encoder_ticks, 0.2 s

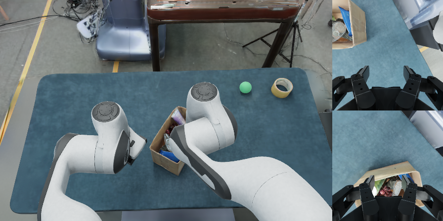R joints 10 -24 16 -148 6 124 111, 361 -77 256, 1 -3 -100, -71 70 -3, 54. L joints 1 -44 -13 -162 -11 118 72, 300 184 257, 0 0 -100, -86 51 0, 65. Camera -25 27 1166, 49 1 -87, 0 -100 -1
2158,1772,2234,364,2111,3463,3313,54,2060,1544,1895,204,1928,3393,2870,65

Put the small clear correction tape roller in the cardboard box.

2160,1771,2223,364,2138,3459,3284,54,2060,1544,1895,204,1928,3393,2870,65
